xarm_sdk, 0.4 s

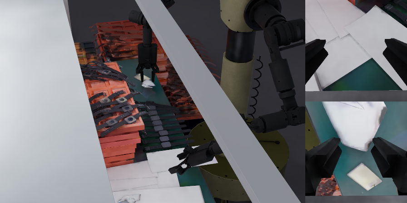R 503 -118 64, 0 0 -100, 99 -17 0, 43. L 533 544 67, 60 -46 -66, -61 -80 1, 75. Base. Camera 924 1881 1364, -18 -80 -58, -98 22 0
right.set_servo_cartesian([502.8, -118.3, 63.6, 179.9, 0.0, 80.2])
right.set_gripper_position(474)
left.set_servo_cartesian([533.1, 544.1, 67.0, 179.2, -49.0, -36.7])
left.set_gripper_position(827)
base.move(0.0, 0.0, 0.0)

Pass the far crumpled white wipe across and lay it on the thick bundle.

right.set_servo_cartesian([491.6, -98.4, 69.6, 179.7, 0.0, 86.6])
right.set_gripper_position(455)
left.set_servo_cartesian([509.2, 435.2, 62.8, 179.7, -52.4, -52.7])
left.set_gripper_position(841)
base.move(0.0, 0.0, 0.1)
